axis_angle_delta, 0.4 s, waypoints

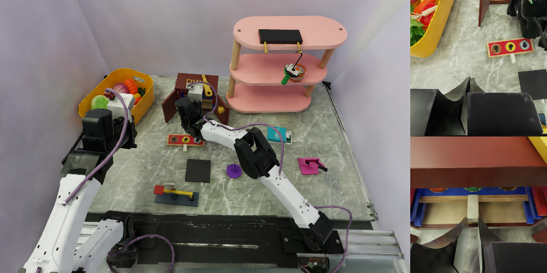R 553 96 47, 96 -9 -25, -9 -100 1, 14. L 271 277 232, 86 -13 -50, -15 -99 1, 0. Camera -144 44 846, 55 1 -83, 2 -100 1

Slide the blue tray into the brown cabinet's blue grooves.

right position: 0.1 0.0 0.0; rotation: -0.60 0.08 0.80 0.8; gripper: 2.6
left position: 0.0 0.0 0.0; rotation: 0.00 -0.40 -0.91 0.1
